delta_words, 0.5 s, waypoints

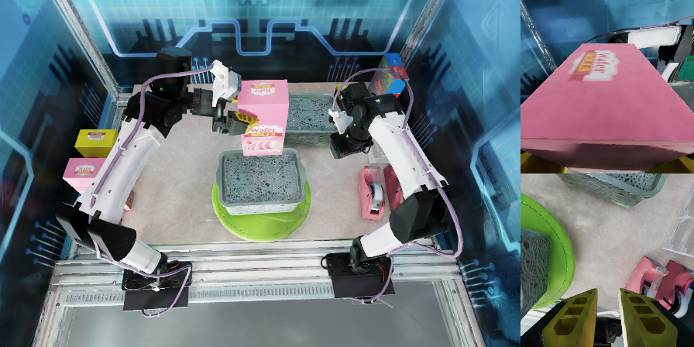R 260 726 475, -3 98 17, 94 -3 33, 22. L -3 507 445, 97 23 6, 5 8 -100, 61. Camera 931, 2 87 48, 100 -2 0

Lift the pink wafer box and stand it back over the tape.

R left 152 up 28 near 21 tipaway 3 ccw 8 tipleft 3 close 22 L left 117 up 4 near 57 tipnear 4 ccw 23 close 11
